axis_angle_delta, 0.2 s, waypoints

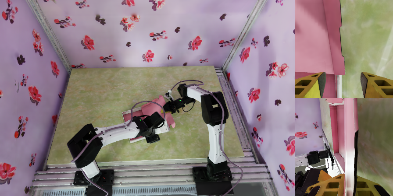R 346 -70 75, -27 87 -40, 12 -38 -92, 1. L 207 -14 79, 23 -32 -92, -95 -28 -14, 45. Camera -150 43 986, 55 -2 -84, -3 -100 1

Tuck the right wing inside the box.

right position: 0.0 0.0 0.0; rotation: 0.62 -0.55 -0.56 0.1; gripper: 0.0
left position: 0.2 -0.2 -0.3; rotation: 0.04 -0.81 0.58 14.6; gripper: 4.6
